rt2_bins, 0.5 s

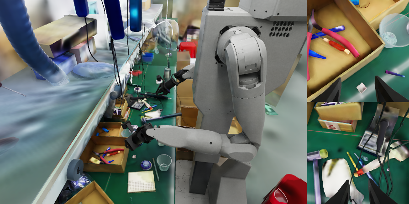R 362 -223 150, 74 11 -66, 15 -99 1, 26. L 453 227 105, 56 -31 -77, -50 -87 -1, 45. Camera 228 883 840, 12 -82 -56, -99 -15 0

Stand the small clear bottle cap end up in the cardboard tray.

0 128 128 128 128 128 128 180 73 114 131 128 130 122 87
